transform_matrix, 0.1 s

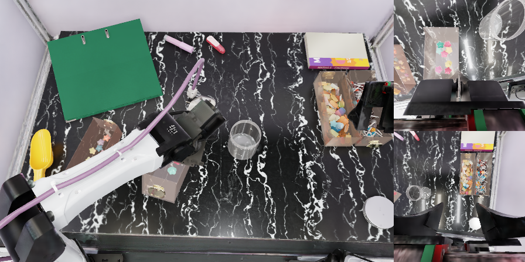R 334 -365 245, 71 10 -70, 6 -100 -7, 87. L 264 41 139, 40 -10 -91, -26 -97 -1, 2. Camera 7 1 850, 41 3 -91, 3 -100 -2
right matrix: 0.703 0.064 0.708 0.334 -0.006 -0.995 0.096 -0.365 0.711 -0.072 -0.700 0.245; gripper: 0.087
left matrix: 0.881 -0.260 0.396 0.264 -0.241 -0.966 -0.097 0.041 0.408 -0.010 -0.913 0.139; gripper: 0.002

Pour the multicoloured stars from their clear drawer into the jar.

right matrix: 0.703 0.064 0.708 0.334 -0.006 -0.995 0.096 -0.365 0.711 -0.071 -0.699 0.245
left matrix: 0.973 -0.155 0.171 0.228 -0.146 -0.987 -0.067 0.017 0.180 0.040 -0.983 0.188; gripper: 0.000
